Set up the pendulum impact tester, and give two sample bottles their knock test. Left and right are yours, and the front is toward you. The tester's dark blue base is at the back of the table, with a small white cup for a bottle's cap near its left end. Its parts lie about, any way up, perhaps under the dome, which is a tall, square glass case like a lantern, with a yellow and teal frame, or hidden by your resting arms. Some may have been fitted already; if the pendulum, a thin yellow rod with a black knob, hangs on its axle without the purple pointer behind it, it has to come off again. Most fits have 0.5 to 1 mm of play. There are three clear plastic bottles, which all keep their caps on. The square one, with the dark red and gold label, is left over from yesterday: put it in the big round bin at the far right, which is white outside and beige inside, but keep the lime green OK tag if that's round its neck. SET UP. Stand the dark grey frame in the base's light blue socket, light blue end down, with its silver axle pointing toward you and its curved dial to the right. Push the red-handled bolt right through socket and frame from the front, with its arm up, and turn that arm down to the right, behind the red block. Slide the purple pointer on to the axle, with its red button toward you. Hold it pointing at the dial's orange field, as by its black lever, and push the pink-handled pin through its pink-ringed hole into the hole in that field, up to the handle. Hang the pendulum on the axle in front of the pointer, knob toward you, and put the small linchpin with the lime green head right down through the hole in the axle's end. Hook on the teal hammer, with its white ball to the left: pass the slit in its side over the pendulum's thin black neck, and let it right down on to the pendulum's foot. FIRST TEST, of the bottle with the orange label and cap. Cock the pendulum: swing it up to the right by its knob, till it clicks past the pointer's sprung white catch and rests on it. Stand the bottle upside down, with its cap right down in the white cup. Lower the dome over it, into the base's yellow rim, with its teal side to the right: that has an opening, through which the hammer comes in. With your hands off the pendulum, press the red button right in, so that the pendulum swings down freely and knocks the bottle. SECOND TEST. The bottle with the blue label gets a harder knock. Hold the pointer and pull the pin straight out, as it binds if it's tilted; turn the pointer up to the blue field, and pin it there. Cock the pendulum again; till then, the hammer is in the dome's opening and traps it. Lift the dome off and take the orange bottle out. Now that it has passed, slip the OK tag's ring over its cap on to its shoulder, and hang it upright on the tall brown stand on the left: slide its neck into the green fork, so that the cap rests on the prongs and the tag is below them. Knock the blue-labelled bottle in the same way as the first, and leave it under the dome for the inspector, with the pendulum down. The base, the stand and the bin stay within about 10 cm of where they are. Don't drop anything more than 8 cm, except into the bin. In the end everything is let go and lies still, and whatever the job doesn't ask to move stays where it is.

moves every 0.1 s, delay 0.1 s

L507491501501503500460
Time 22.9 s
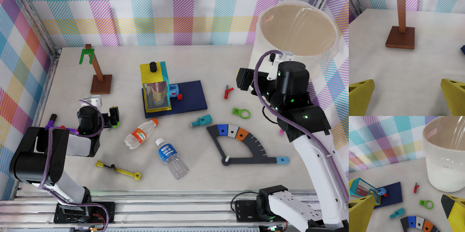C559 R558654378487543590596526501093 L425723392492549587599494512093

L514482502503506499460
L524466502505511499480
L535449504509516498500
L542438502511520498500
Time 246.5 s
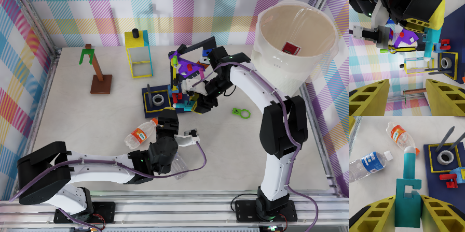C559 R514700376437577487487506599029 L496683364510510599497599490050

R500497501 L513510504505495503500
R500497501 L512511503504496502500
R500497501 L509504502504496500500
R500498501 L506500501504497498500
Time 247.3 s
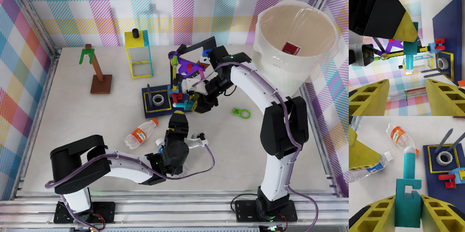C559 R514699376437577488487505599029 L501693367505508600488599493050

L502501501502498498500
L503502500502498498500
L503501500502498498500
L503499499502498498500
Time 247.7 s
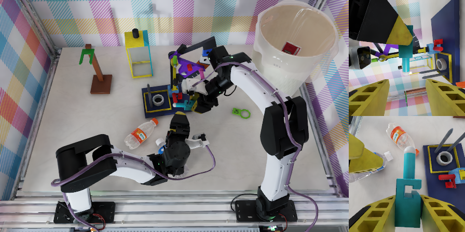C559 R514699376437577488487505599029 L502695367505508600487599493050

L501496498502498497500
L501495498502498497500
L500496498502498497500
L500496498502498498500
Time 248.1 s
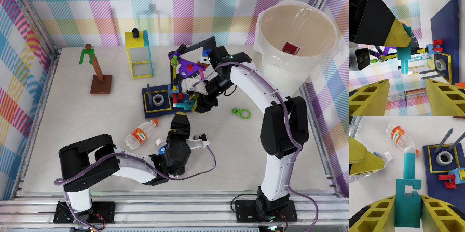C559 R514699376437577488487505599029 L502695367504507600488599494050

L500497498
L500498499
hold
hold
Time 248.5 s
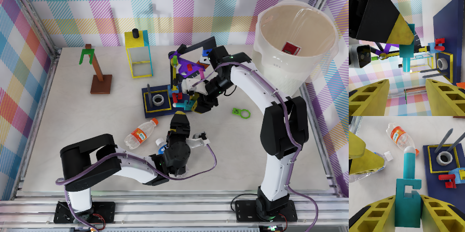C559 R514699376437577488487505599029 L501694368502505600489599495050

L502500499
L502501499
L502501499
L501501499
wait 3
L501501507
L502501516500501502500
L502501522
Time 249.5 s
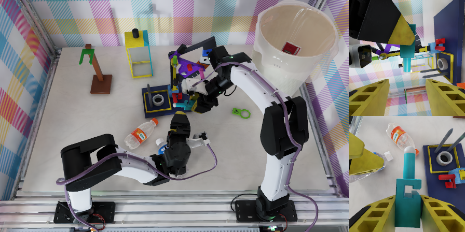C559 R514699376437577488487505599029 L502694368502505600489599495050

L502501525501502502500
L500500520
L502499517
L503498515
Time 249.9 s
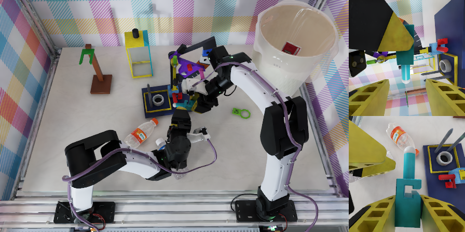C559 R514699376437577488487505599029 L502695373502505600486599495050

L502498516
L500499513
L500499513
L501499513
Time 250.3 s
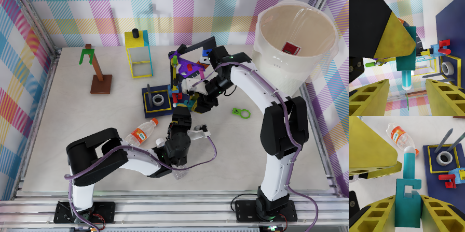C559 R514699376437577488487505599029 L503694376502505600486599495050

L501499515
L500499514
L500499511
L500499508
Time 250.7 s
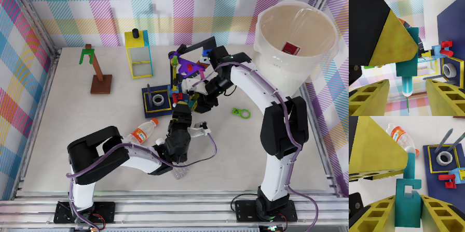C559 R514699376437577488487505599029 L503694378502505600487599496050

L500500507
L500500507
L500500507
L499500505
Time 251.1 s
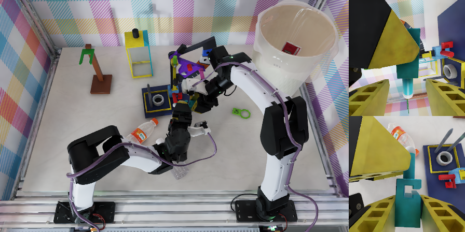C559 R514699376437577488487505599028 L503694379503505600487599496050

L500500503
hold
hold
hold
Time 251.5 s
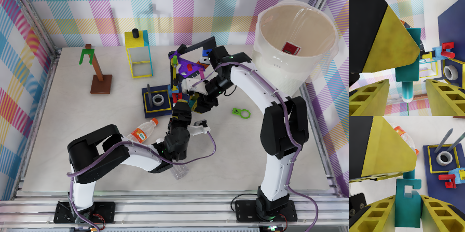C559 R514699376437577488487505599028 L503694380504505600487599496050

hold
hold
L499500500500499500460
L499500500500499500460
L499500500500499500469
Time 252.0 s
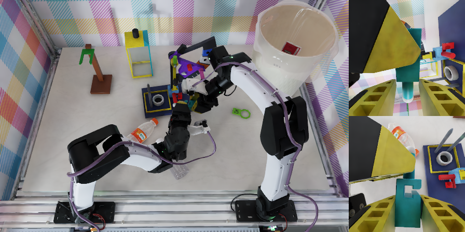C559 R514699376437577488487505599028 L503694380504505600487599496015

L499499500500499500485
L499499500500499500486
L499499500500500500486
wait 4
R500500500499500499528
R500500500499500499528
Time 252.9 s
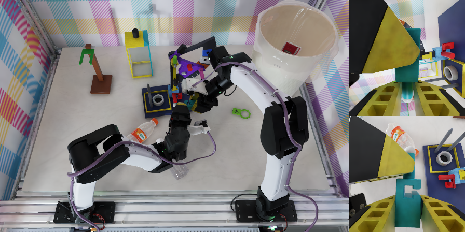C559 R514699376437577488487505599031 L503694380504505600487599496015

R500500500500500500523
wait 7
R505494501
R510487502
R517478502
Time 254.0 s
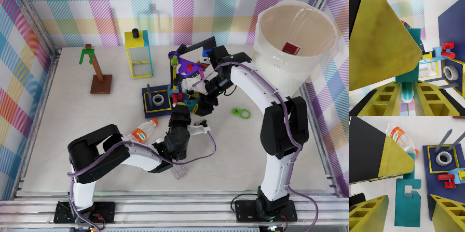C559 R514698377437577489487503599055 L503694380504505600487599496015

R524473500
R530475493498504504500 L494505505500498498490
R532478486498507508500 L488509511501497495490
R528483479499510513500 L480516519502496491490
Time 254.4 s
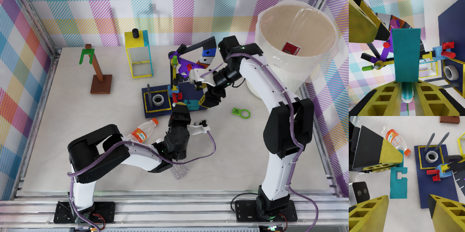C559 R523691380435576495493501600055 L502694381502505600487599496015

R521482478503511518500 L476524524503496488490
R508485485504508516500 L483524517502498489490
R505486491505509518500 L487521518503499489490
R507487495506511520500 L490514521504500487490
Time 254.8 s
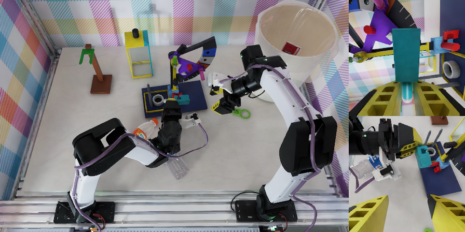C559 R530687374427568505504497600055 L493700389495504600492600496015

R513489492505514522500 L494510525504501488490
R515483493507515523500 L497506527503501490490
R513479494509515524500 L506499518504503491490
R513479494509514524500 L511495509504504491490
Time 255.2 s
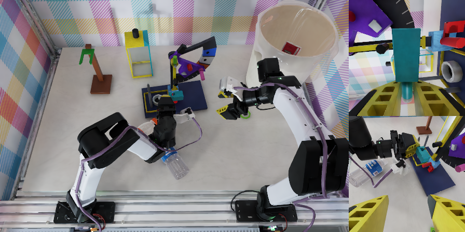C559 R536686370419554522522494597055 L489703396493503600497600497015

R513480493509514524500 L511498503503504493490
R514479494509514524500 L509501501502503494490
R515479493510514524500 L508501501502502494490
R515478494510513524500 L508501501502502494490
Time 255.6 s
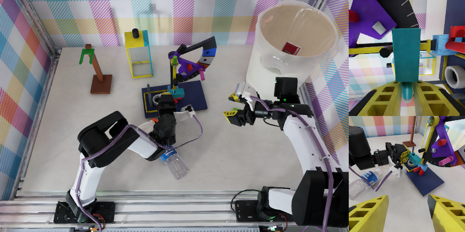C559 R542684367416535541542494591055 L490703397494503600499600497015

R516477494510513523500 L507500501502502495490
R515477494510511521500 L505499500502502497490
R511479495509508516500 L503498500
R509480495509506514500 L502498500
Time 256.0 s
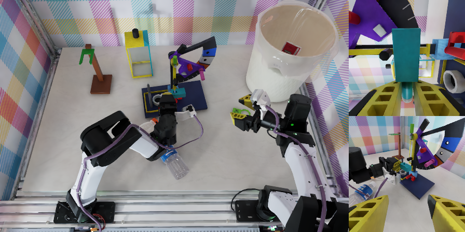C559 R547681365419516557557498582055 L491703397496501600503600499015

R508483495508505512500
R508487494507505511500
R507487494506505509500
R504488495506503507500
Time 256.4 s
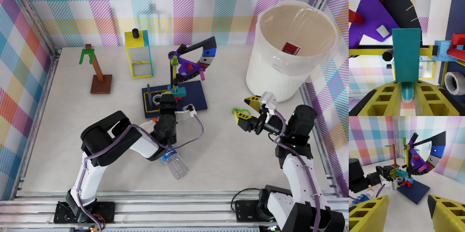C559 R550679365422505563563501578055 L491703398496500600504600500015

R505490495506503506500
R507493494505504506500
R508494494505505507500
R505494494504504505500
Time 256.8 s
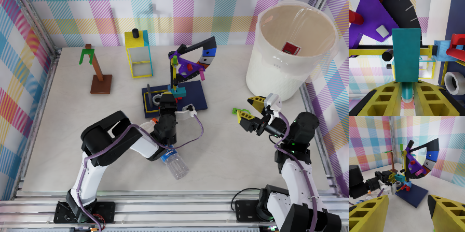C559 R552677364425499566566503575055 L491703398496501600504600500015

R502494496504502503500
R501495497504502501500
R501498498503501501500
R501500498
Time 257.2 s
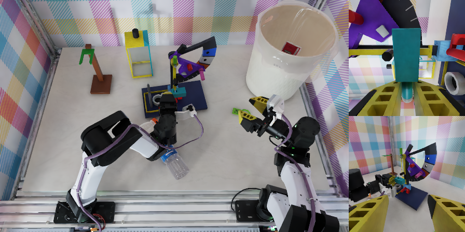C559 R552675363425496566566503575055 L491703398496501600504600500015

R501501498
R501502499
hold
hold
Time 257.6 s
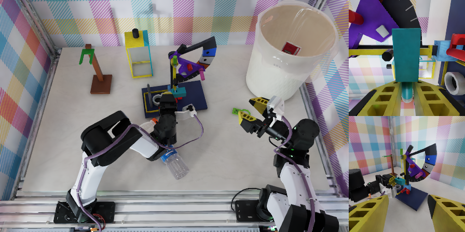C559 R552676363425494566566502575055 L491703398496501600504600500015

hold
hold
hold
hold
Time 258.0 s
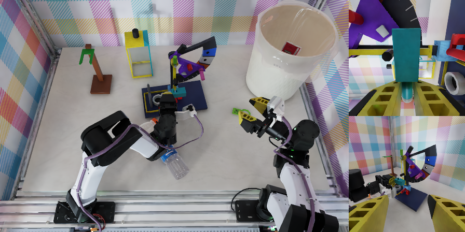C559 R552675363425494566566502575055 L492703398496501600504600500015

L500500505
L500500510499499500490
L501500509
L498501511
L496504512498499502490
L496506513497499502490
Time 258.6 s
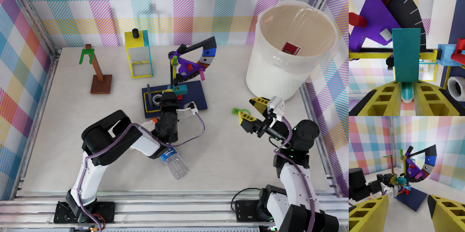C559 R552675363425494566566502575055 L493701400496499600505600501015

L497506510497499502490
L497505509498500502490
L497505509
L496505511
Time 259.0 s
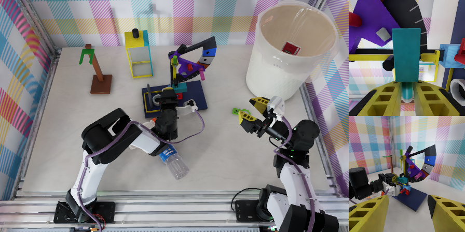C559 R552675363426494566567502575055 L492702402496500600504600500015

L496504511
L497503508
L498504505
L498505503
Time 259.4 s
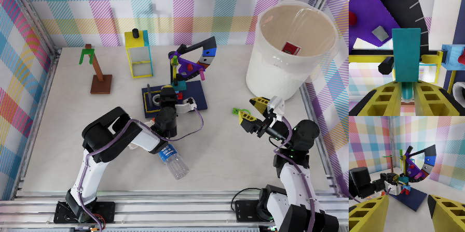C559 R552675363426494566567502575055 L492702404496500600505600501015

L498505503
L498504503
L497504503
L497504503
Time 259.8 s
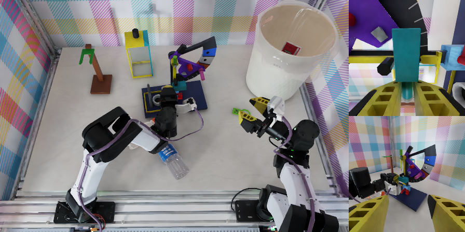C559 R552676363426494566567502575055 L492702405496500600504600500015

L498502502
hold
hold
hold
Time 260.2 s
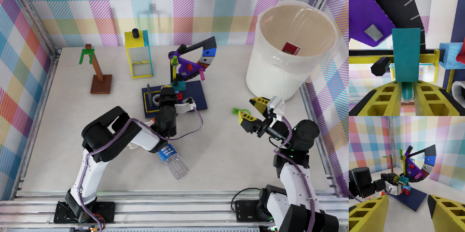C559 R552676363426494567567502575055 L491703405496501600503600499015

hold
L499499502
L498499505
L497499507
L496499508
L498501506
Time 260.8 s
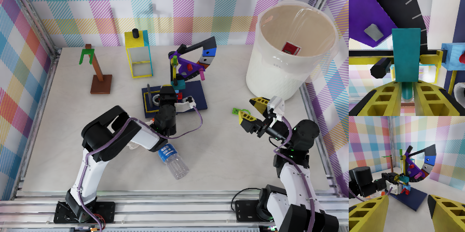C559 R552676363426494567567502575055 L491702407496501600503600499015

L500501503
hold
hold
hold
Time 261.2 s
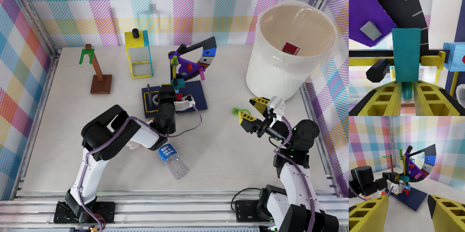C559 R552676363426494567567502575055 L491703408496501600503600499015

hold
L499500503
L498501506
L498501508
L497501509
L498500506
L499500503
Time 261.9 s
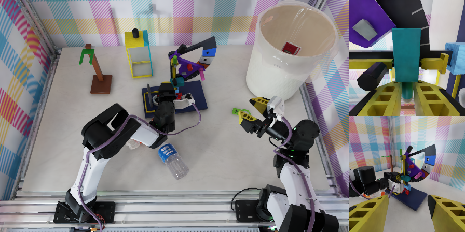C559 R552676363426494567567502575055 L490703410496501600503600499015

hold
hold
hold
hold
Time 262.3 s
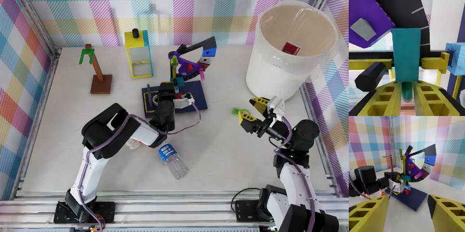C559 R552676363426494567567502575055 L490703410496501600503600499015

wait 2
L500503500
L500505500
L500508500500499501490
L500507500
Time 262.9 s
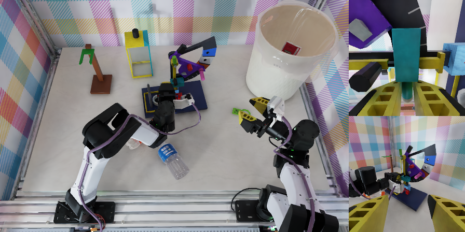C559 R552676363426494567567502575055 L490705410496503600502600497015

L500502499
L500497499503499499490
L500493499503499498490
L500493499503499498490
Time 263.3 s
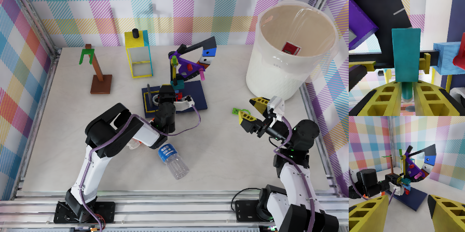C559 R552676363426494567567502575055 L490708411496504600500600496015

L499492499504499498490
L499492499504499498490
L500492499503500498490
L500494499
L500495499
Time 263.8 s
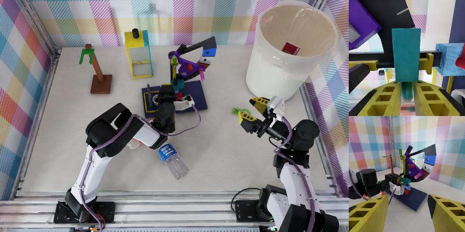C559 R552676363426494567567502575055 L490707411496502600502600498015

L500496499
L500497499
hold
hold
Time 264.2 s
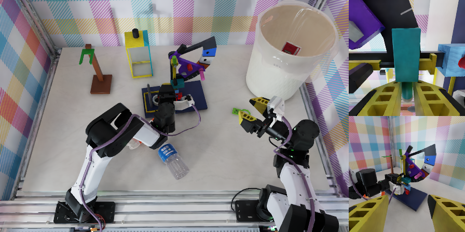C559 R552676363426494567567502575055 L490706411496501600503600499015

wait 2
L500503499
L500506499
L500508499
L499512499
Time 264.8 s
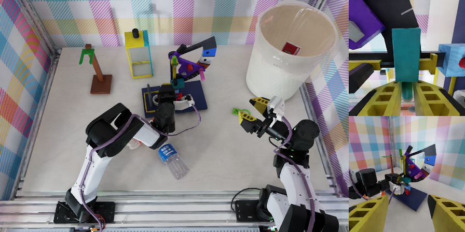C559 R552676363426494567567502575055 L490706411496501600503600499015

L499516499
L500520499
L500519499499499502490
L500516499
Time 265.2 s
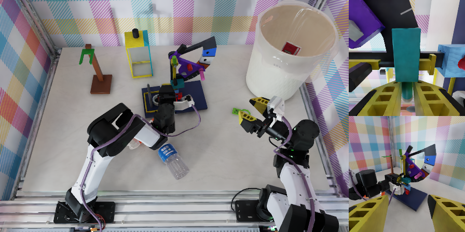C559 R552676363426494567567502575055 L490708411496500600503600500015

L499511500
L499508500
L499508500
L500508500
